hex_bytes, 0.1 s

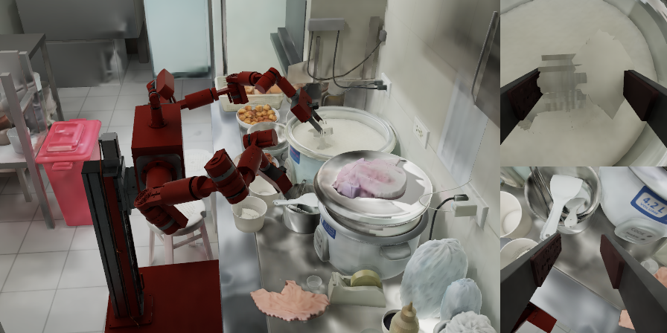R 116 1049 1366, 40 87 29, 58 0 -81, 42. L 293 998 1739, 67 74 -11, -14 -2 -99, 66. Camera 1293, 0 56 83, 100 0 0

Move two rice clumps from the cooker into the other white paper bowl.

8008008008008008008F27C38B97727C47FD832506
